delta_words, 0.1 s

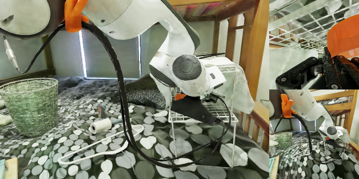R 269 257 666, 43 54 73, -80 -16 58, 7. Camera 492, -1 29 96, 100 5 0

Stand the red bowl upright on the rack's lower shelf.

R right 5 down 6 away 9 tipaway 2 close 6
